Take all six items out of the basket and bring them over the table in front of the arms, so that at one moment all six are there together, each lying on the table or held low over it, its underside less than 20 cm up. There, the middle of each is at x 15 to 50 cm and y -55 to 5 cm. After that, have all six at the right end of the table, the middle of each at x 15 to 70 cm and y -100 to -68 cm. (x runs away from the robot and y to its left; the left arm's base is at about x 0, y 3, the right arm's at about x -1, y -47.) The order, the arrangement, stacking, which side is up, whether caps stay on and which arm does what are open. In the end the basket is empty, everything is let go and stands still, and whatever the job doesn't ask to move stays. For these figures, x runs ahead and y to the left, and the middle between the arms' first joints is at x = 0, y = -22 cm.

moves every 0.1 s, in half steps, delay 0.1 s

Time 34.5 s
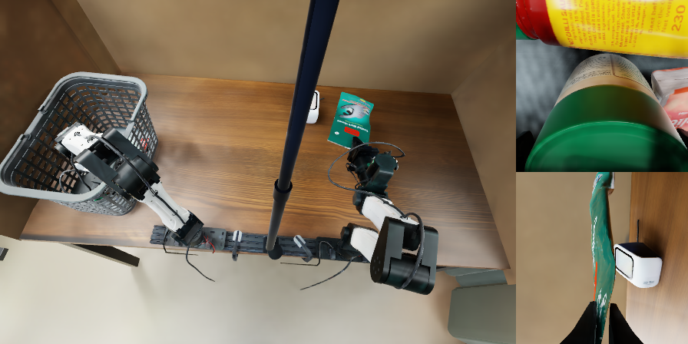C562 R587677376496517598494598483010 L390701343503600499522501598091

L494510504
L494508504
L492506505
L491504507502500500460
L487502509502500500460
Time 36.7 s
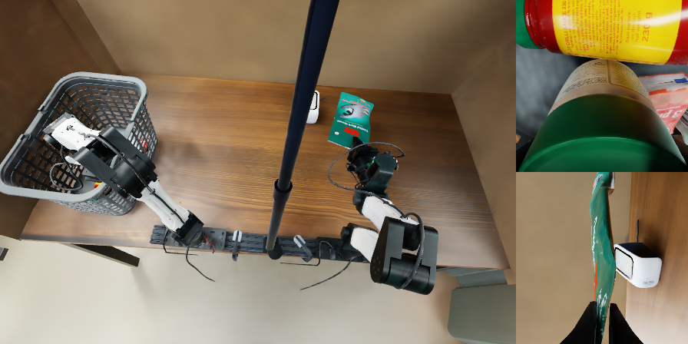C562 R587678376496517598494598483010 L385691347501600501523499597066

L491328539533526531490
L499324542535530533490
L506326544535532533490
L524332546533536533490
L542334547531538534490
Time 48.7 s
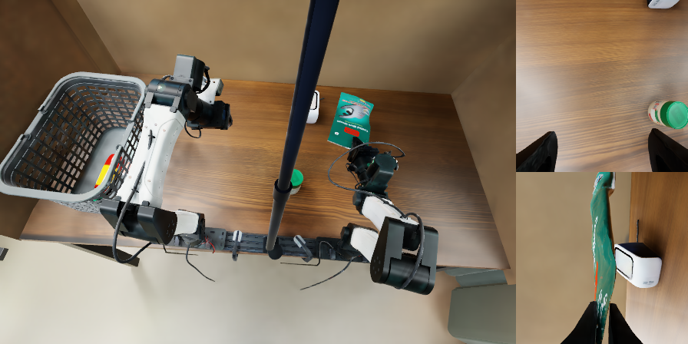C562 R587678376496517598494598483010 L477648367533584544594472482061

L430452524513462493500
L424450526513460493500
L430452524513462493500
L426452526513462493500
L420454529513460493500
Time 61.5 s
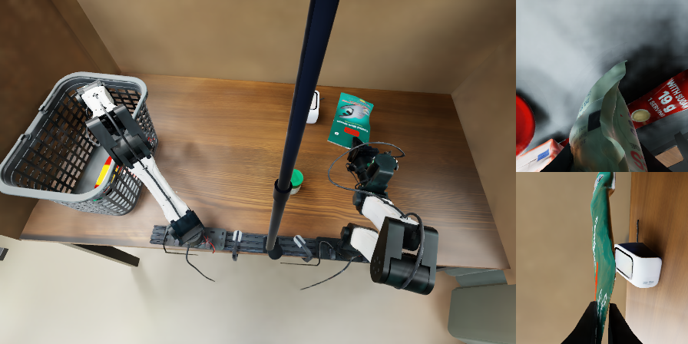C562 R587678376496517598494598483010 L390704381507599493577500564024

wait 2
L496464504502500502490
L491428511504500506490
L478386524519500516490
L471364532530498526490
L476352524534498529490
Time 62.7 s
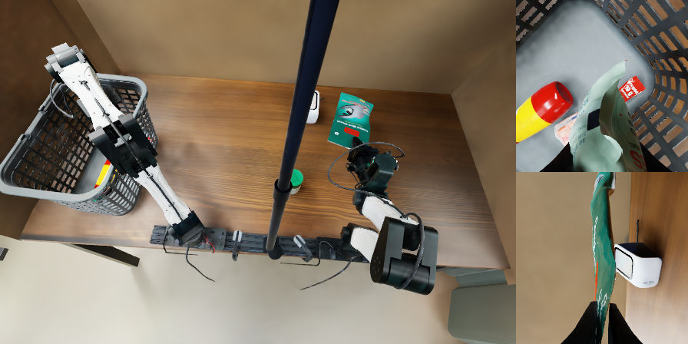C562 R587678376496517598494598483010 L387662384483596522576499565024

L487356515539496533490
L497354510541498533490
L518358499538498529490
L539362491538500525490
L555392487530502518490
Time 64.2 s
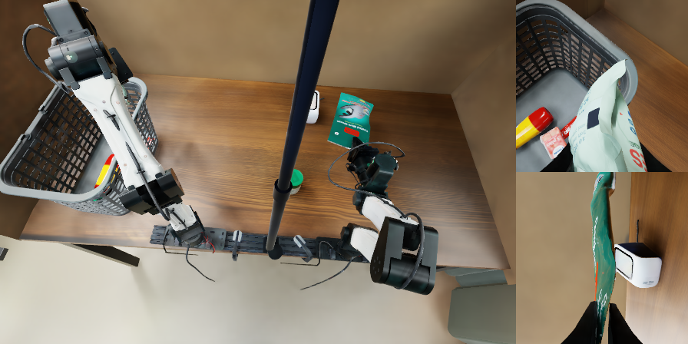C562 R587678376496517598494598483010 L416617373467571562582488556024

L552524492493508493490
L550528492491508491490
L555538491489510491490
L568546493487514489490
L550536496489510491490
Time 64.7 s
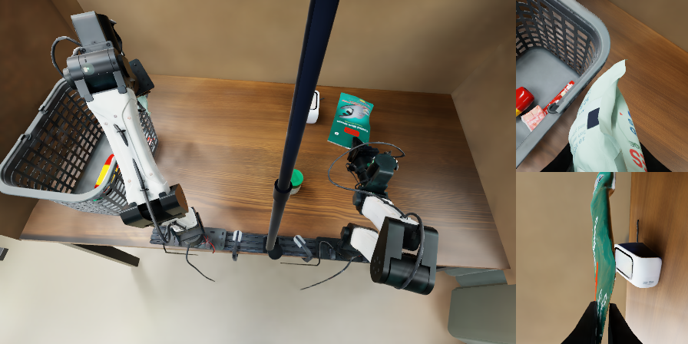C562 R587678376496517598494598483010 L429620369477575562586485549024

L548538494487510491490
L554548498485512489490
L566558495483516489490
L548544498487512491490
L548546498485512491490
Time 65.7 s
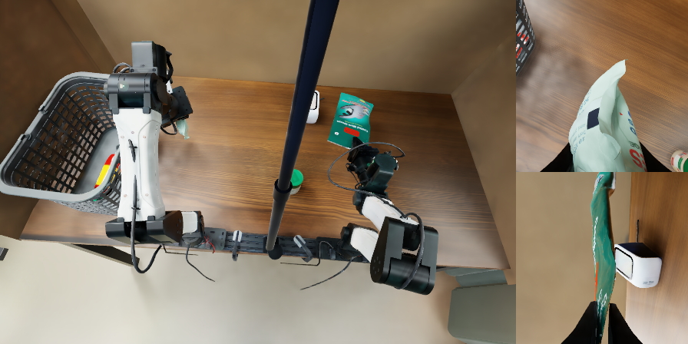C562 R587678376496517598494598483009 L452635362498585553593482532024

L564566503479518494490
L549550508484514495490
L549552506484512495490
L555560508482514495490
L563572505478516496490
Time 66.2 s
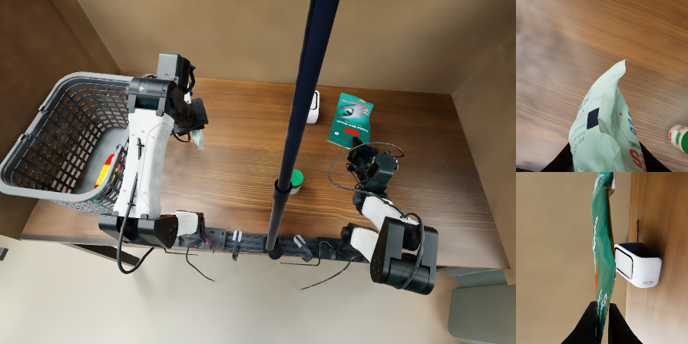C562 R587678376496517598494598483009 L463644360507590544596482523024

L549558506482512497490
L549560508480512498490
L555570510478512500490
L565582507474516500490
L549568506476510502490
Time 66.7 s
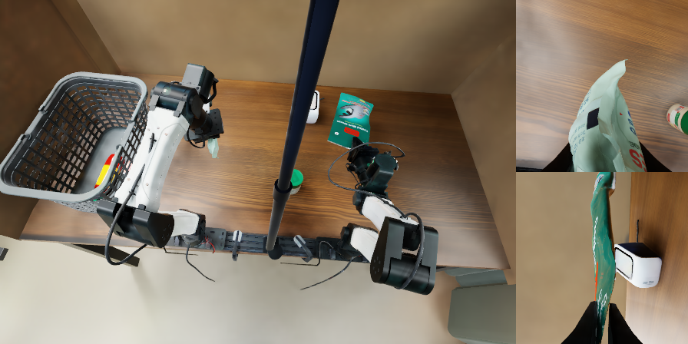C562 R587678376496517598494598483009 L474656359512594532598483513024

L548566504478510502490
L553570506478510504490
L562582501474512504490
L548570502476508504490
L548568500478508506490
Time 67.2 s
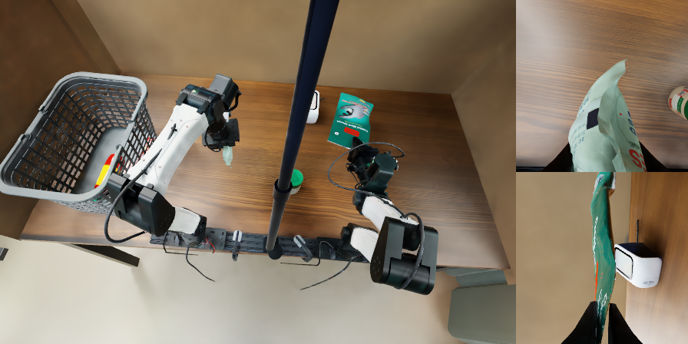C562 R587678376496517598494598483009 L483666359513597521599485507024

L552572502479508508490
L562584497475510510490
L546572496479506508490
L546572496479506510490
L550574496479506510490
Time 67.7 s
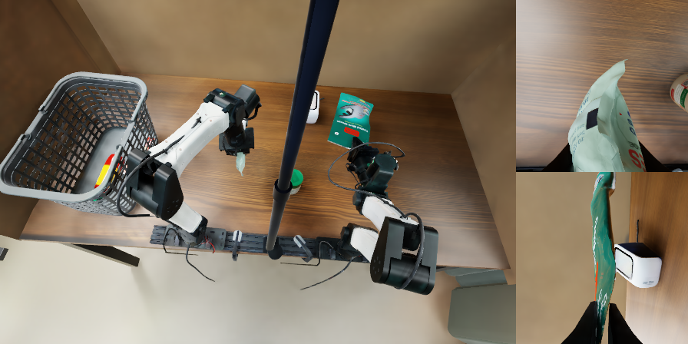C562 R587678376496517598494598483009 L493677358511599509599489502024

L560586495477508512490
L546570496481504510490
L544570494483504511490
L546576496483504511490
L552584496481504514490
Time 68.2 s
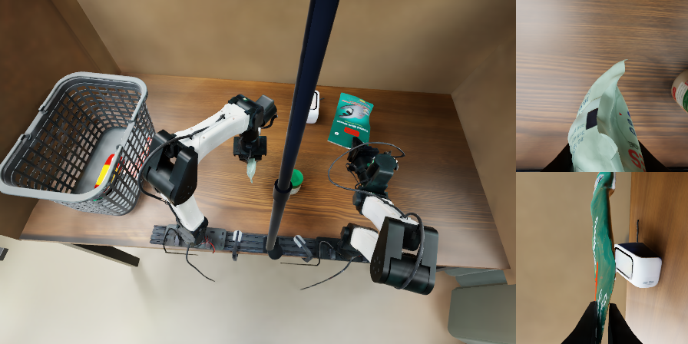C562 R587678376496517598494598483009 L503689357505600499600495497024

L540572499485502511490
L530560502491500507490
L523552506
L516554503494500504490
L508558495493502507490
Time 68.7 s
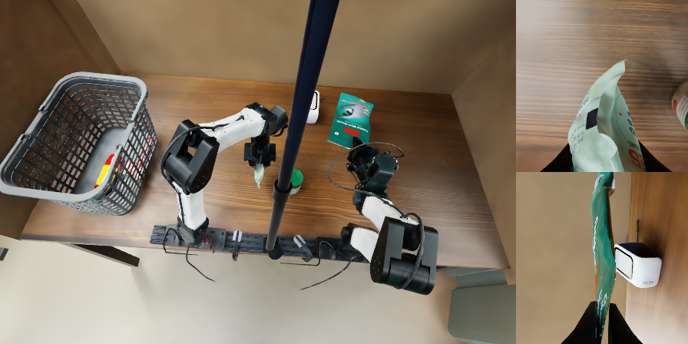C562 R587678376496517598494598483009 L508697358503600495600497497024

L503558490491502507490
L501554490491502507490
L501550490491502507490
L501550488491502507490
L501550488491502507490
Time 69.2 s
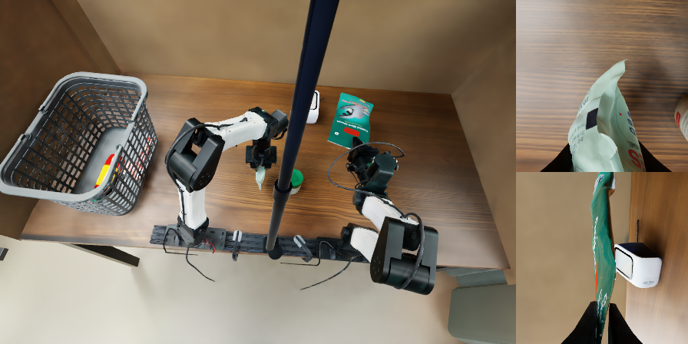C562 R587678376496517598494598483009 L509703358502600495600497497024

L501548488491502507490
L501542488491502507490
L501538488491502507490
L501534490493502507490
L501534490493502507490
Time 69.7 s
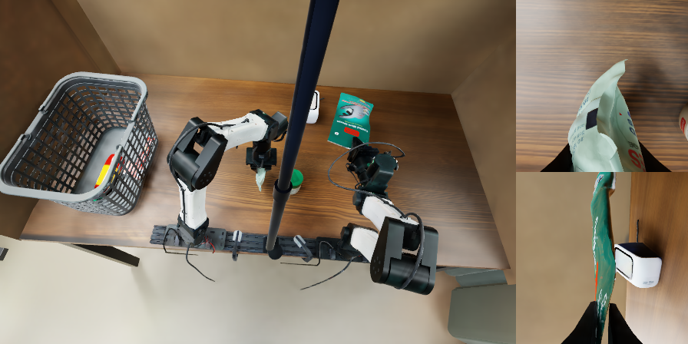C562 R587678376496517598494598483009 L509705358502600494600498496024

L499532490493502507490
L499532490493500507490
L499526490492500505490
L500514494
L500506498
hold
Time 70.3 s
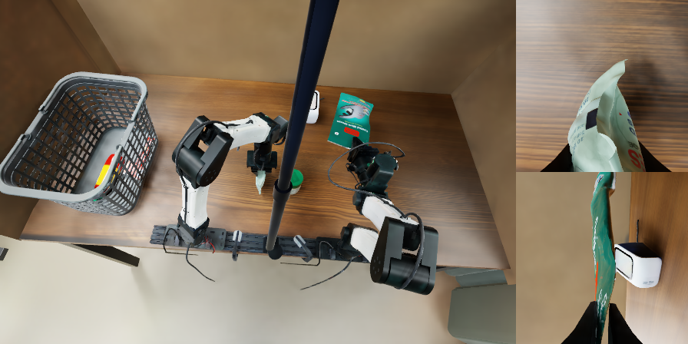C562 R587678376496517598494598483009 L509709357499600491600500496024

hold
L500500500500500500531
L500498500500500500531
L502496502500500500524
L502494504
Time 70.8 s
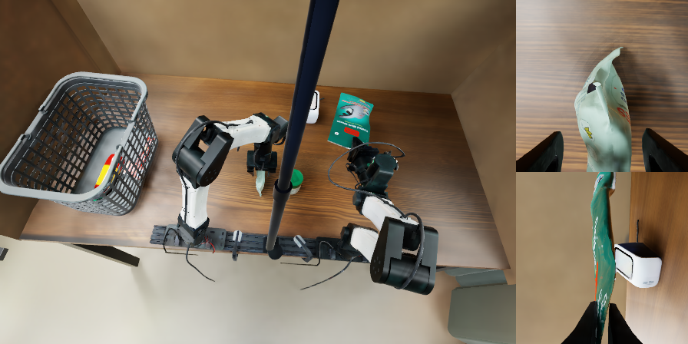C562 R587678376496517598494598483009 L509709357500600491600500496053

L505454508
L509416511
L500378528511494491500
L487360539521486482500
L455350540526478478500
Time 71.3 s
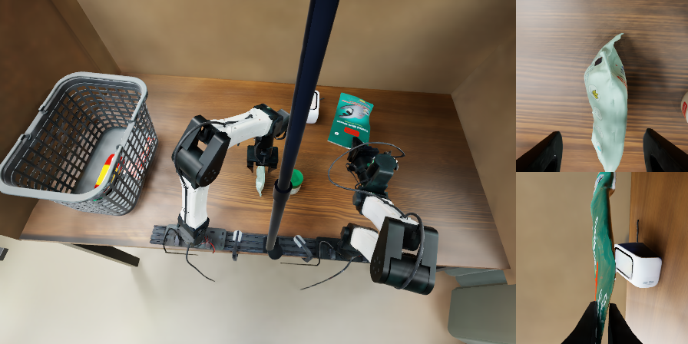C562 R587678376496517598494598483009 L508699356497599488600502497054

L436344547534470473500
L423350546536468473500
L421354541534468475500
L415362535534466477528
L410366531534466479528
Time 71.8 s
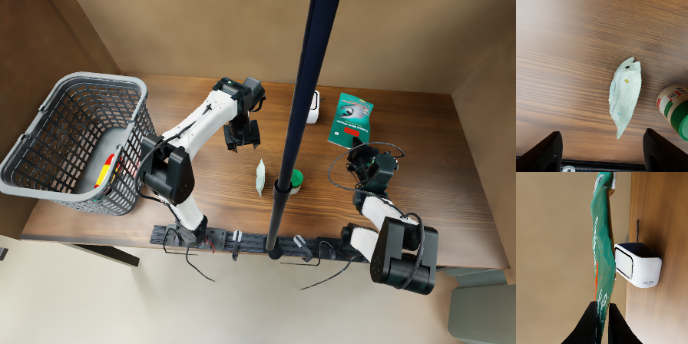C562 R587678376496517598494598483009 L492671364513599508597486520069

L398376524533464483513
L389384519533462485500
L397404510527466490500
L410420503524472494500
L420432500522476494500
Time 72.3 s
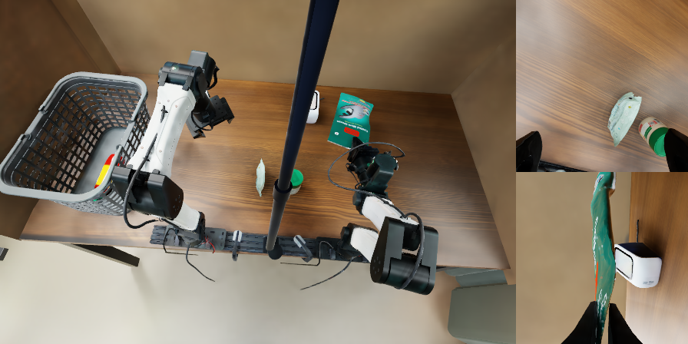C562 R587678376496517598494598483009 L472655368516595525587474543081

L444446499518486497500
L441446495518484499500
L433446493518480499500
L417442493518474501500
L443448491516484501500
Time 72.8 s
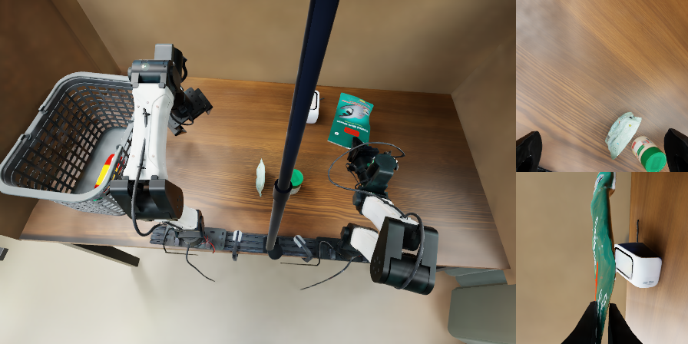C562 R587678376496517598494598483009 L458649369513594533577470557081

L443452491516486503500
L433454489516482503500
L417452487516474503500
L443458489514484505500
L443462489512484505500
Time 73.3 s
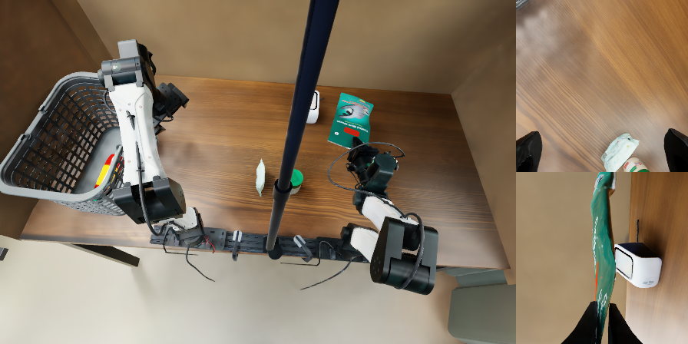C562 R587678376496517598494598483009 L443645369506592539565466568081

L433462489512482505500
L415462487512476505500
L437470491508484503500
L437474491506484504500
L429474492506482504500
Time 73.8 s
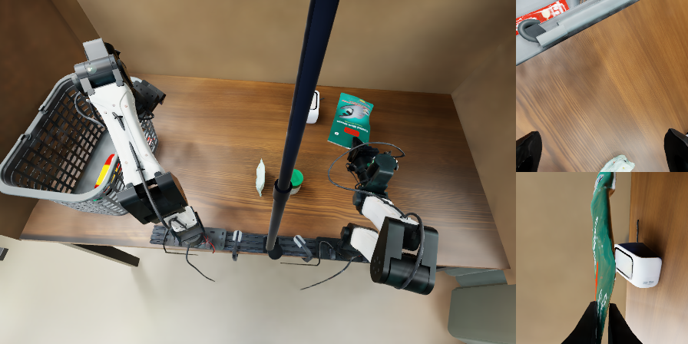C562 R587678376496517598494598483009 L428641368499590543553464577081

L415474487506478505500
L435476489506486505500
L437478489506488505500
L429480490506486505500
L415482487506482505500
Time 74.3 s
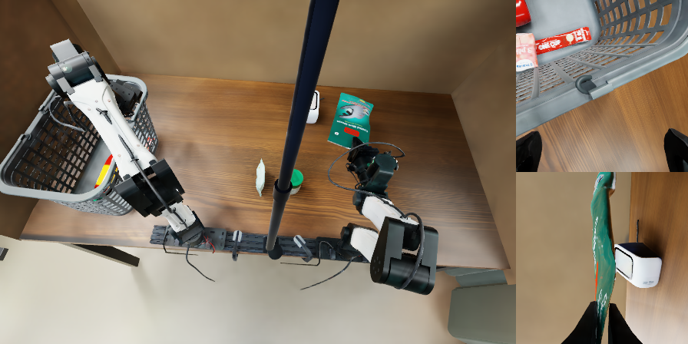C562 R587678376496517598494598483009 L413641366492590544540463584081

L433484489504488506500
L433488491504490506500
L427492492504490506500
L415498489502486506500
L433496491503490508500
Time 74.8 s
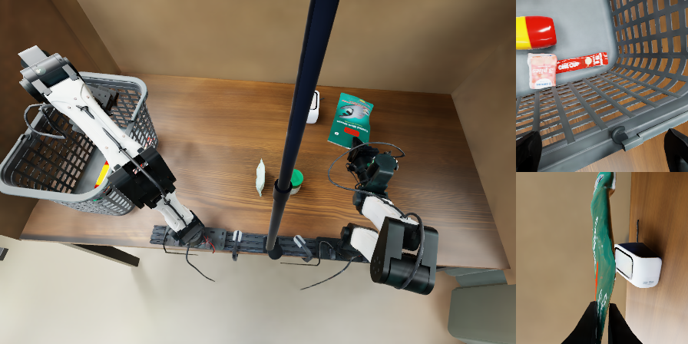C562 R587678376496517598494598483009 L399643364489590541530463588081

L443510491500494506500
L445524486496494504500
L440544481492492499500
L455542484492496497500
L474556482488498495500
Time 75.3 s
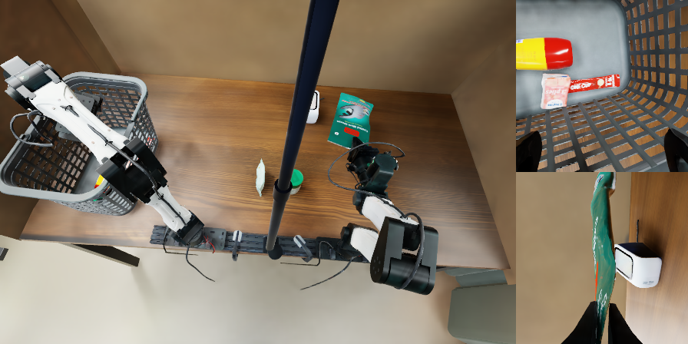C562 R587678376496517598494598483009 L388650363487591538522465591081

L489564483488502497500
L494576478484502495500
L494556478486502497500
L498554478486502497500
L502564480484502497500
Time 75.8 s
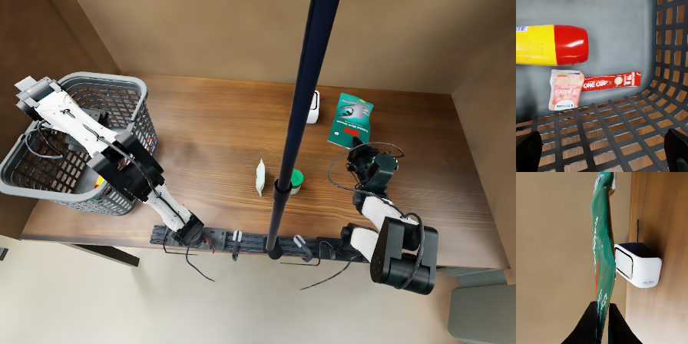C562 R587678376496517598494598483009 L387664362494595532520470593081

L508578477481504493500
L504560480484504497500
L505560482484504497500
L507568483484506497500
L513578485482508495500
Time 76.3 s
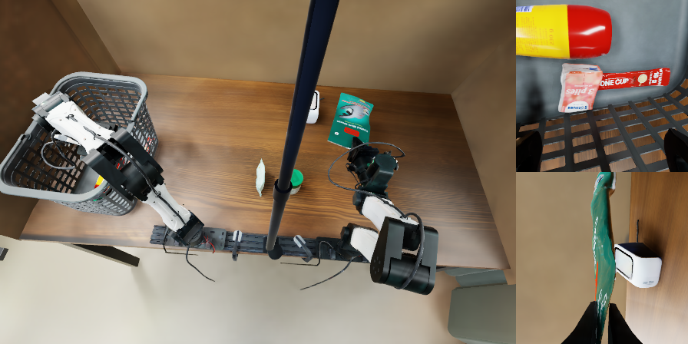C562 R587678376496517598494598483009 L389678360500597524519476595081

L511564485484508495500
L505552490486506499500
L499544492490504503500
L499540492492504503500
L501536492492504501500
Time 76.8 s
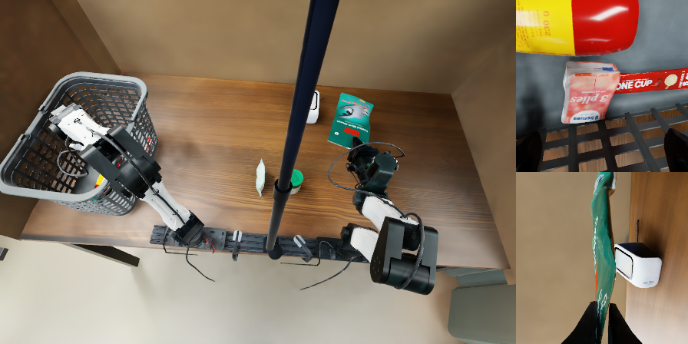C562 R587678376496517598494598483009 L391690359504598518520482596081

L499528492492504501500
L498524494494504502500
L498520494494504502500
L498518494494502502500
L498518494494502502500
